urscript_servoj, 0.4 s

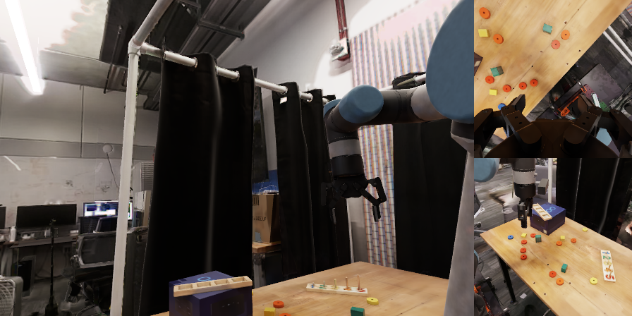R joints -207 -112 102 -77 -92 17, 336 -29 300, -5 0 -100, -69 -72 4, 85. Camera -144 500 369, 90 -41 15, -41 -91 -5
servoj([-3.6163, -1.9577, 1.7716, -1.3384, -1.5971, 0.2926])
rq_move(0)

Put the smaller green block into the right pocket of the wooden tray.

servoj([-3.7065, -1.9194, 1.8650, -1.4593, -1.4676, 0.0304])
